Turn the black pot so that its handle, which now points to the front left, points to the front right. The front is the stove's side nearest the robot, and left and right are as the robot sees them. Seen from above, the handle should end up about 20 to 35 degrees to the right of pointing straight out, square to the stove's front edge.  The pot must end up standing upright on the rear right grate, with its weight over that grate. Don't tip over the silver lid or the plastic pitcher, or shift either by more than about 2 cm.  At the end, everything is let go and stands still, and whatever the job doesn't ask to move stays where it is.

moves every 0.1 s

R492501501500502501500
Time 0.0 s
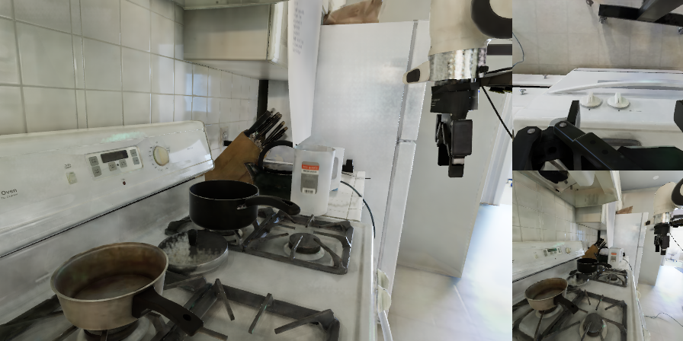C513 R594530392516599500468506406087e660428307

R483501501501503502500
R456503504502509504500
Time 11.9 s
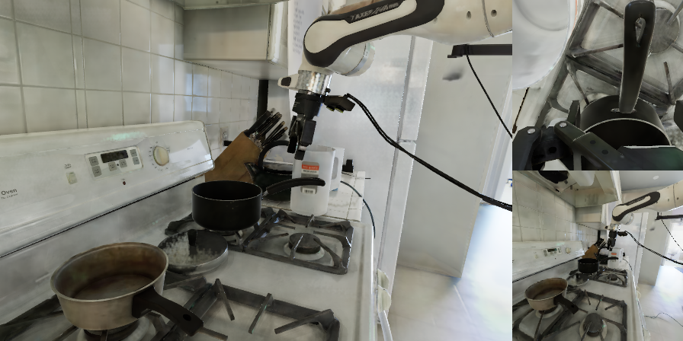C513 R526538449485599499512501401087e613467358

R504498493
R503497494
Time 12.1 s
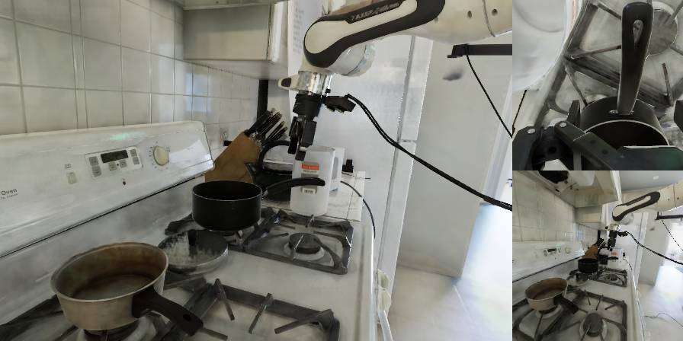C513 R527539449486599499512500401087e614466358

R503496495
R502495496
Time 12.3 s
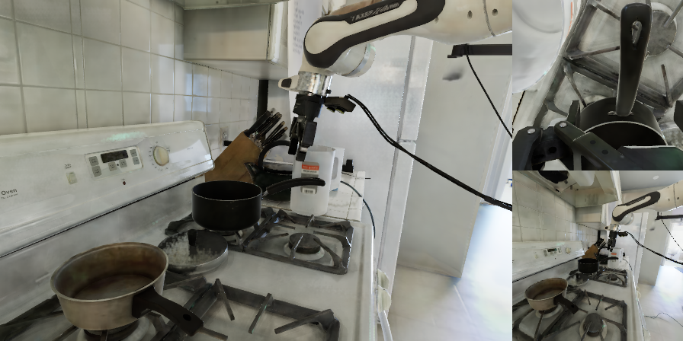C513 R527539448486599498513500401087e614466358

R501494497
R501496498
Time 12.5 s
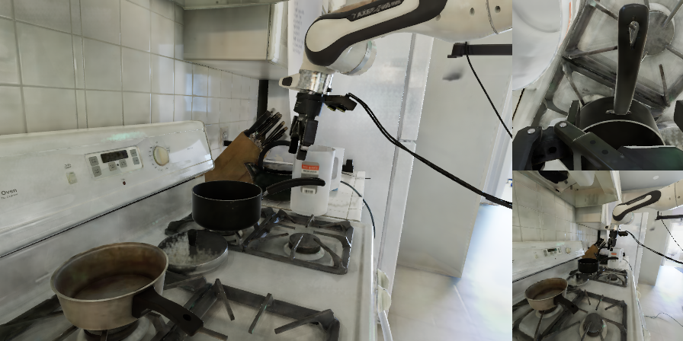C513 R527538448486599498513500401087e614465357

R500498499
hold
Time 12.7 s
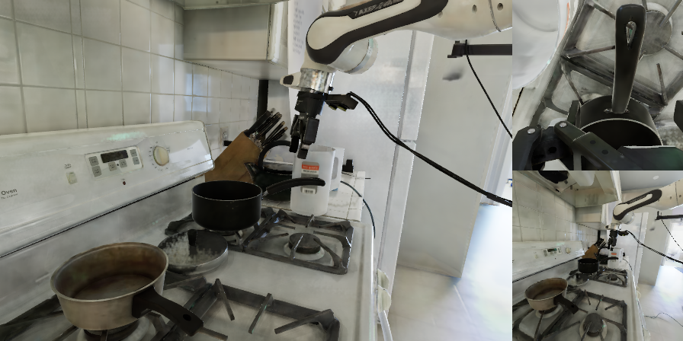C513 R527537447485599498514500401087e614464357

R499502501
R499502502
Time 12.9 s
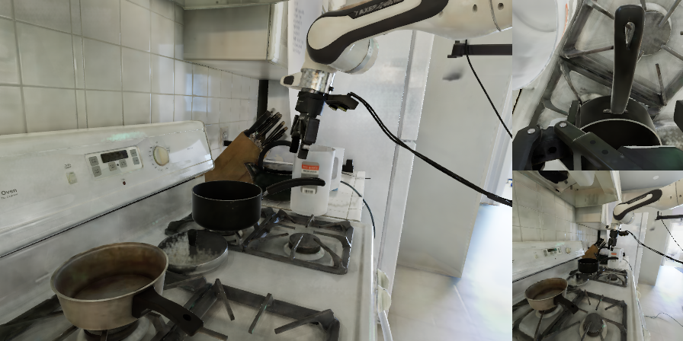C513 R528537447485599497514499401087e615464357

R498501502
R498500503
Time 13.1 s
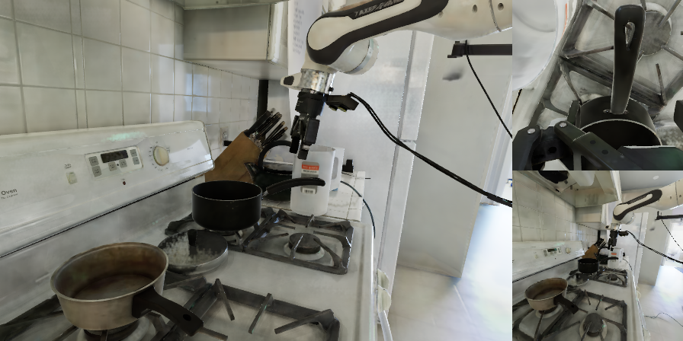C513 R527537447485599497514499401087e615464357

R498500502
R499500502
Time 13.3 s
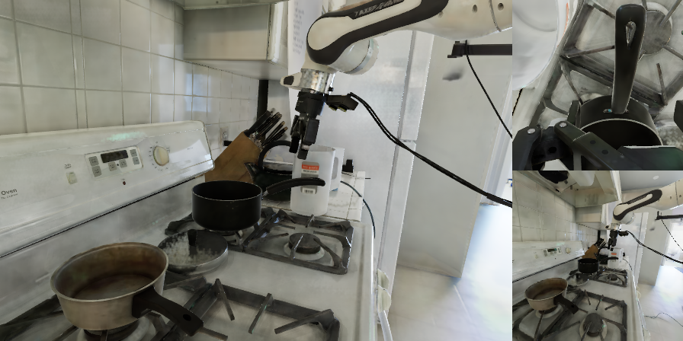C513 R527537447485599497514500401087e615464357

hold
hold
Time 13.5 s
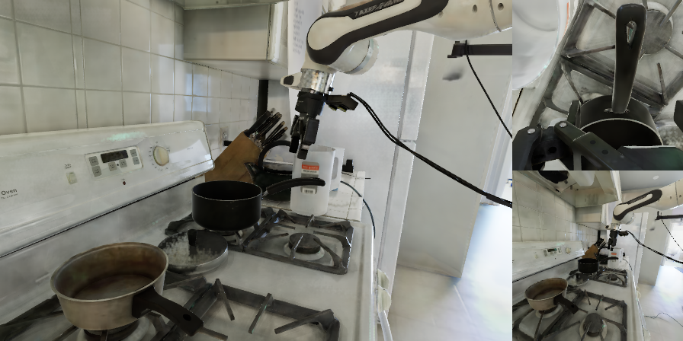C513 R527537447485599498514500401087e615464357

hold
hold
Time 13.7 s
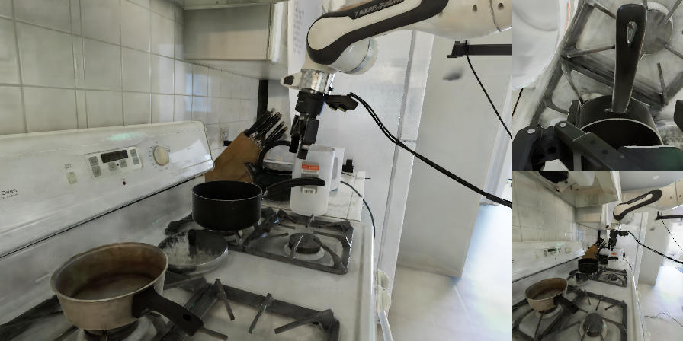C513 R527537447485599498514500401087e615464357

hold
hold
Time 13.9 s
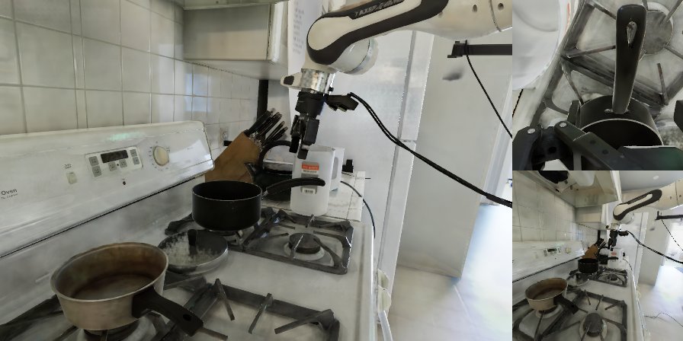C513 R527537447485599498513500401087e615464357

hold
hold
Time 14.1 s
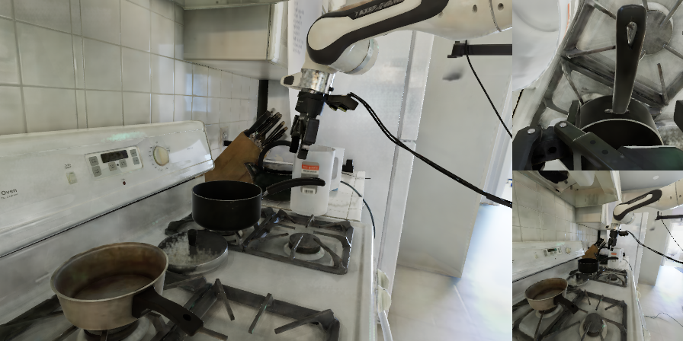C513 R527537447485599498513500401087e615464357

hold
hold
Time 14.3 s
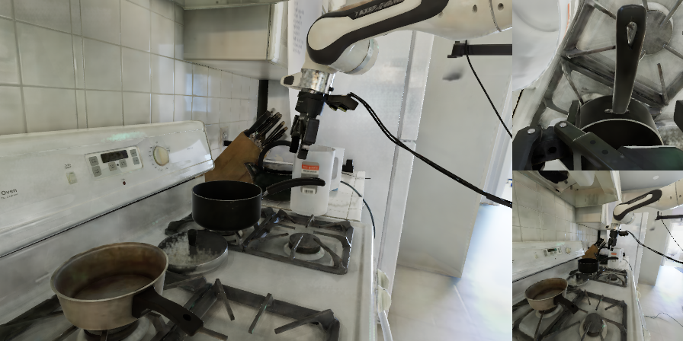C513 R527537447485599498513500401087e615464357

hold
hold
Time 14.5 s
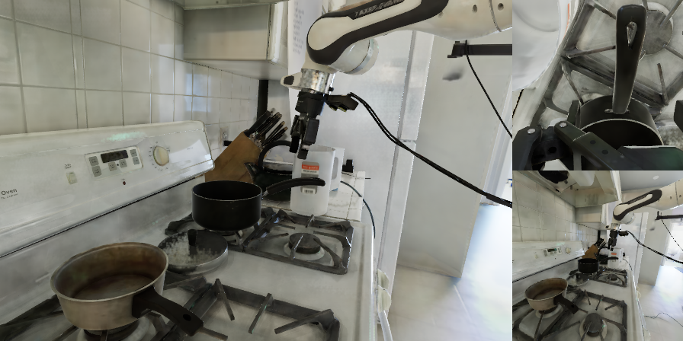C513 R527537447485599498513500401087e615464357

done
